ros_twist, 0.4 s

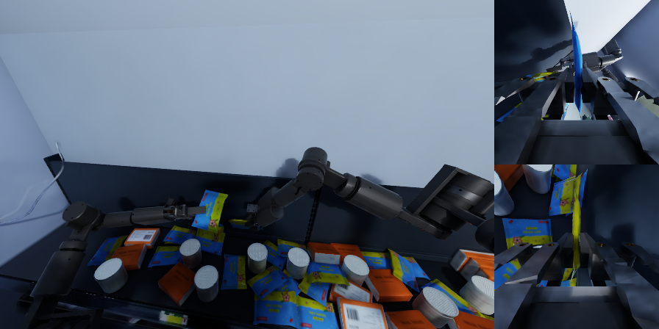R 582 -15 178, 43 39 -81, 90 -12 42, 7. L 545 146 264, 8 -99 7, -62 1 79, 8. Base. Camera 107 -1 653, 90 -1 -44, 0 -100 1

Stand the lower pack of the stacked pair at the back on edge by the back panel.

right_twist: {linear: {x: 0.015, y: 0.028, z: -0.040}, angular: {x: 0.02, y: 0.00, z: 0.00}}
right_gripper: {position: 0.002}
left_twist: {linear: {x: -0.015, y: 0.028, z: 0.012}, angular: {x: -0.26, y: 0.24, z: 0.07}}
left_gripper: {position: 0.002}
cmd_vel: {linear: {x: 0.000, y: 0.000}, angular: {z: 0.000}}
